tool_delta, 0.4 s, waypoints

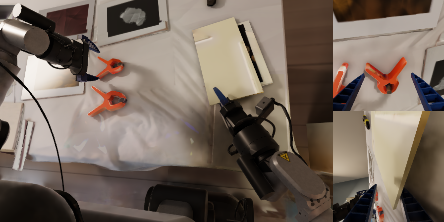R -21 665 219, -41 37 84, 16 93 -33, 41. L -445 655 375, 15 97 16, 5 -17 98, 94. Camera 699, -26 93 25, 96 26 0

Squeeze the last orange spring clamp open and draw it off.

R500502493500500500501 L497505476500500500501
